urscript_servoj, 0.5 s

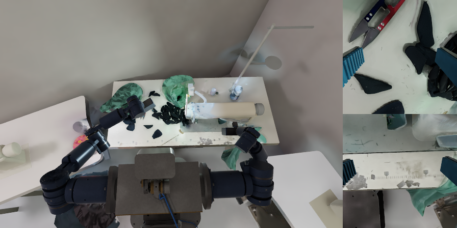R joints 121 -67 61 133 34 -128 -130, 314 -429 135, 32 1 -95, -2 -100 -2, 92. L joints -132 -100 152 -74 -29 91 -92, 481 101 67, 15 -15 -98, 44 -87 20, 77. Camera 1 -37 1238, 37 -2 -93, -4 -100 1
servoj([2.1075, -1.1746, 1.0713, 2.3224, 0.5913, -2.2304, -2.2685]) # right
rq_move(1) # right
servoj([-2.3082, -1.7469, 2.6585, -1.2994, -0.5093, 1.5866, -1.6051]) # left
rq_move(43) # left

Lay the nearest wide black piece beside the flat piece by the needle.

servoj([-2.2401, -1.4220, 2.7722, -1.6975, -0.6749, 1.7696, -1.2926]) # left
rq_move(45) # left
